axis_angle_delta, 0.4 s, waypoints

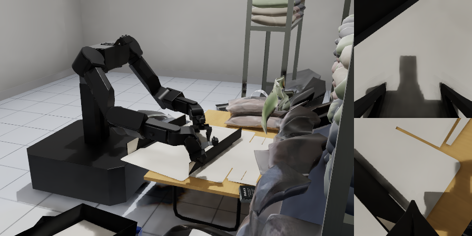R 608 -281 58, 28 36 -89, 45 -87 -21, 0. L 507 29 16, 34 -53 -78, -84 -54 0, 80. Camera 1005 -1658 793, -33 88 -34, 94 35 0

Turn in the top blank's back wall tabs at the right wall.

right position: -4.5 -0.3 -0.3; rotation: -0.04 0.06 -1.00 9.9
left position: -0.3 -0.1 -0.6; rotation: 0.61 0.79 0.03 1.1; gripper: 8.0
